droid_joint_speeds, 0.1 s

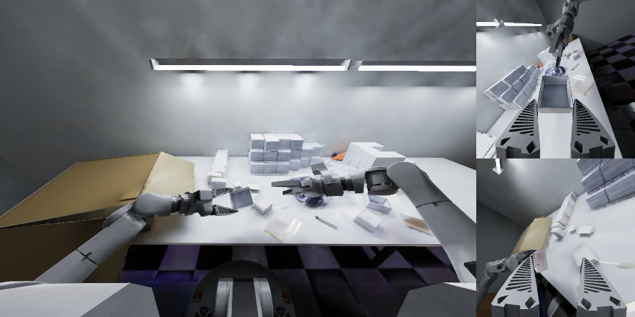R joints -65 -46 12 -101 78 -79 22, 363 -170 209, 38 80 -47, 35 -59 -72, 119. L joints 84 45 5 -118 -3 -2 -46, 329 46 169, 44 -81 -40, -84 -22 -49, 91. Base. Camera -118 25 654, 86 0 -50, 0 -100 0

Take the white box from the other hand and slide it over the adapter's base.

[0.31, -0.53, -0.59, 0.60, 0.91, 0.10, -0.02, 0.01, -0.17, -0.03, 0.07, 0.50, 0.12, -1.02, 0.00, 0.28, 0.000, 0.000, 0.00]
